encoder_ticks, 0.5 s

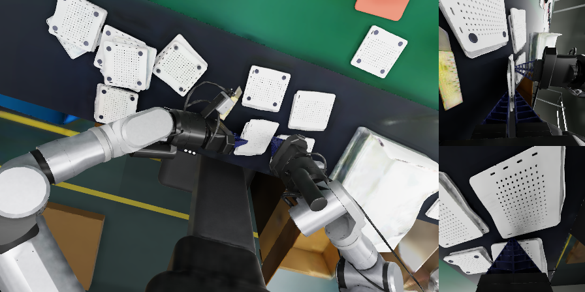R joints -24 -33 45 -113 -38 86 65, 249 -82 13, 2 14 -99, -99 14 0, 0. L joints -50 55 -91 -91 -16 -27 -54, 236 9 52, -5 -87 -50, -3 -50 87, 11. Camera 544 185 767, -43 -15 -89, 32 -95 0
1770,1667,2555,762,1621,3026,2786,0,1475,2669,1014,1015,1864,1736,1437,11

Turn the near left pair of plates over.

1770,1667,2555,762,1621,3026,2786,0,1349,2665,893,933,1833,1873,1320,41
